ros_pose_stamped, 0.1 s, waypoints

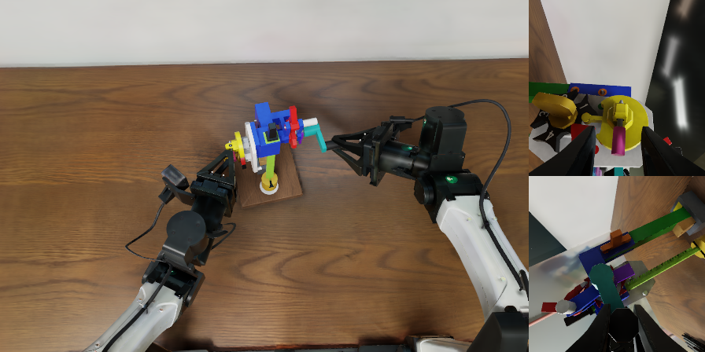R 388 -107 249, 46 82 -35, -47 -11 -87, 16. L 361 99 246, 95 -32 -5, 6 0 100, 32. Camera 50 42 932, 38 -1 -93, -3 -100 0
right_pose: {position: {x: 0.3883, y: -0.1075, z: 0.2491}, orientation: {x: -0.743, y: 0.351, z: -0.041, w: 0.569}}
right_gripper: {position: 0.0161}
left_pose: {position: {x: 0.3606, y: 0.0989, z: 0.2462}, orientation: {x: 0.585, y: 0.430, z: 0.397, w: 0.561}}
left_gripper: {position: 0.0319}

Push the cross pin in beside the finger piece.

right_pose: {position: {x: 0.3881, y: -0.1076, z: 0.2496}, orientation: {x: -0.744, y: 0.349, z: -0.040, w: 0.569}}
right_gripper: {position: 0.0000}
left_pose: {position: {x: 0.3378, y: 0.1060, z: 0.2515}, orientation: {x: 0.583, y: 0.430, z: 0.399, w: 0.562}}
left_gripper: {position: 0.0327}
